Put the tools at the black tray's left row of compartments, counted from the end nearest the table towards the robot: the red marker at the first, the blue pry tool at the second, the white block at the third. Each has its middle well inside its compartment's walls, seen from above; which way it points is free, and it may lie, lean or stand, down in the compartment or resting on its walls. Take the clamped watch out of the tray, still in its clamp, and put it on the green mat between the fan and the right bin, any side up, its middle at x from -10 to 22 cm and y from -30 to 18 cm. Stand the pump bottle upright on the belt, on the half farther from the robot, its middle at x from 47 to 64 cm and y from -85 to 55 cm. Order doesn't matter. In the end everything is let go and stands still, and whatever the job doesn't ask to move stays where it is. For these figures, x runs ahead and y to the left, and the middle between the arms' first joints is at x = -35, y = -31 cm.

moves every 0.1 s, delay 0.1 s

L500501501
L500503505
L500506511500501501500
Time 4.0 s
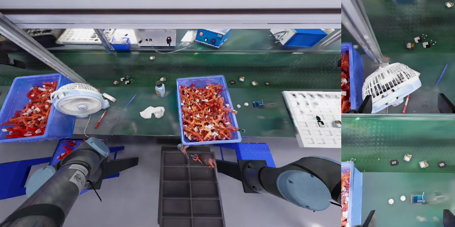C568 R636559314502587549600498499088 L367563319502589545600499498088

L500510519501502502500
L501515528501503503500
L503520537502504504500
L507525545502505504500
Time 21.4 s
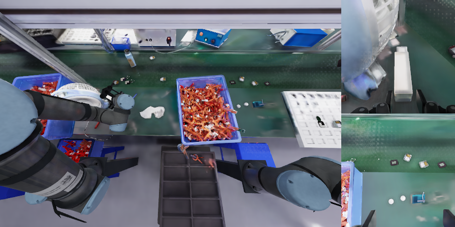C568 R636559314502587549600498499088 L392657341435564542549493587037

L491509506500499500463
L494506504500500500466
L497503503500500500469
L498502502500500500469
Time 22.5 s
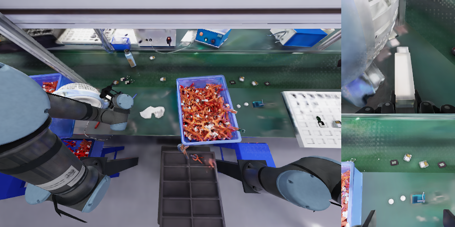C568 R636559314502587549600498499088 L390659343435564541548493587026

L532465501498516499490
L541459499497523499490
L547455496496528499490
L551454494496531499490
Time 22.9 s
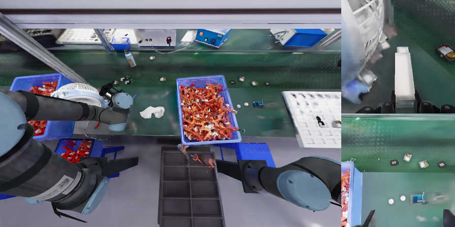C568 R636559314502587549600498499088 L396652343440565547557494582026

L553454492496532498490
L541465493497525499490
L528476495498517499490
L516487497499510500490
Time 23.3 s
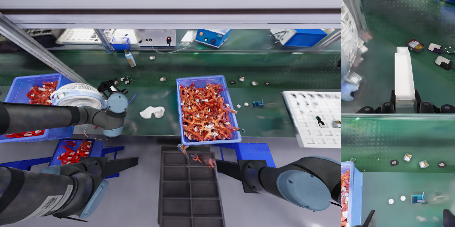C568 R636559314502587549600498499088 L407642342452567557574495567026

L509493498499505500490
L504497499
L502499499
hold
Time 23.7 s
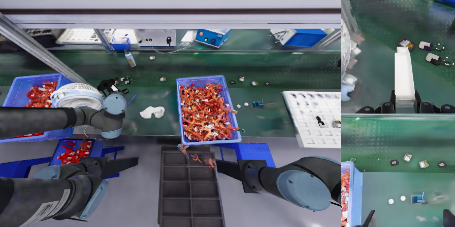C568 R636559314502587549600498499088 L411639341457568560579496561026

hold
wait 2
L506501498500501500490
L522503492500506500490
L547507481499514499490
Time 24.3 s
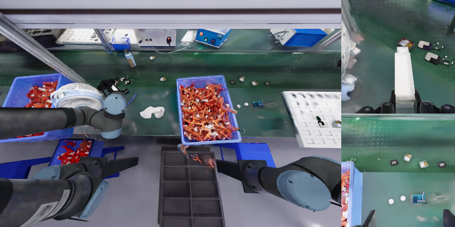C568 R636559314502587549600498499088 L412639341458568560580496560026

L574512465499523499490
L601516446498533499490
L621519424497541499490
L598515435498534500490
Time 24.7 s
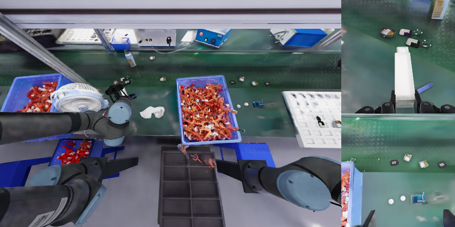C568 R636559314502587549600498499088 L428641334469569566589496546026

L604517416498539500490
L606517397498544500490
L584514414498535500490
L586515393498541500490
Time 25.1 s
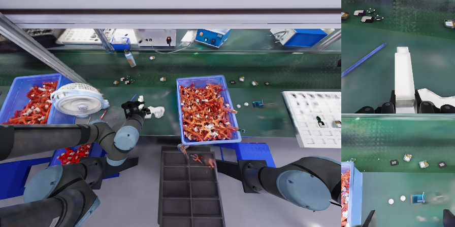C568 R636559314502587549600498499088 L454645314492570571599496515026

L560511419498530500490
L563512399498536501490
L561512381499540501490
L547510401499533501490
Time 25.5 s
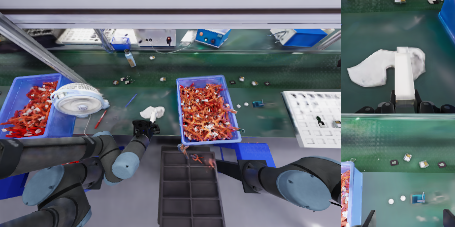C568 R636559314502587549600498499088 L472648292513571569599496485026

L543510388499536500490
L534509386499537500490
L527508385499537500490
L519507394499533500490
